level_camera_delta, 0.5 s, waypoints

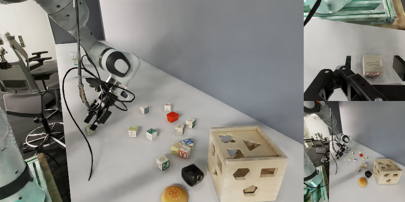R -286 432 683, -58 70 -42, -58 1 81, 68. Camera 471, -3 44 90, 100 6 0

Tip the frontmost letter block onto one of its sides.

R501515502502498499487
